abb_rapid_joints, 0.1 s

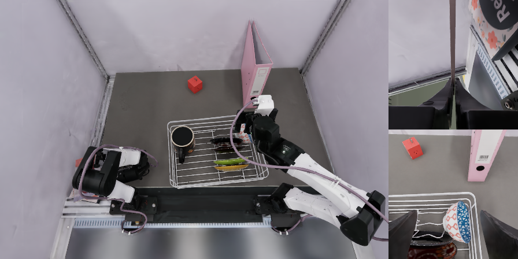R joints 42 52 43 -9 37 13, 288 -172 261, 96 7 -27, 6 -100 -4, 88. L joints -13 85 22 -77 -63 -51, 44 433 102, -14 94 -30, -2 -30 -95, 4. Camera -154 16 964, 48 3 -88, 0 -100 -3
T_ROB_R: MoveAbsJ [42.1,51.7,43.2,-8.8,36.6,12.5], vmax, fine, tool0;
T_ROB_R: g_MoveTo 87.6;
T_ROB_L: MoveAbsJ [-13.4,85.4,21.8,-76.8,-63.0,-50.6], vmax, fine, tool0;
T_ROB_L: g_MoveTo 4.0;

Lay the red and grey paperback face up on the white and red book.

T_ROB_L: MoveAbsJ [-12.3,95.3,18.3,-58.2,-67.3,-51.0], vmax, fine, tool0;
T_ROB_L: g_MoveTo 0.0;
